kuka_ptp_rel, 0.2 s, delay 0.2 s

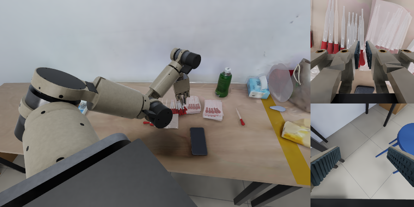R joints 118 -89 68 83 -10 -59 -153, 553 -425 -36, 67 0 -74, -2 -100 -1, 76. L joints -143 -100 83 -72 10 107 -61, 570 468 44, 8 -4 -100, 89 -45 9, 11. Base. Head 52 52. Camera 148 45 684, 34 60 -72, 78 -61 -15

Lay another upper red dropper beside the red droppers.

L: PTP_REL {A1 0.33, A2 0.11, A3 -0.01, A4 0.63, A5 -0.11, A6 -0.93, A7 0.00}
L: GRIP(12.1)
